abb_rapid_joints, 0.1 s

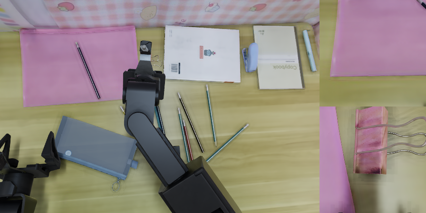R joints -39 -4 35 -59 -14 -39 65, 590 -56 39, 50 -8 -86, -13 -99 2, 40. L joints -5 -6 2 106 5 0 -33, 439 235 79, 93 0 -37, 0 -100 -1, 99. Camera 403 -47 624, 17 -7 -98, -6 -100 6
T_ROB_R: MoveAbsJ [-39.0,-4.3,35.1,-58.9,-14.0,-39.0,65.4], vmax, fine, tool0;
T_ROB_R: g_MoveTo 40.2;
T_ROB_L: MoveAbsJ [-4.9,-5.7,1.6,105.8,5.3,-0.3,-32.8], vmax, fine, tool0;
T_ROB_L: g_MoveTo 99.0;

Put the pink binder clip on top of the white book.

T_ROB_R: MoveAbsJ [-41.6,-5.9,33.4,-53.2,-15.7,-38.6,62.2], vmax, fine, tool0;
T_ROB_R: g_MoveTo 37.1;
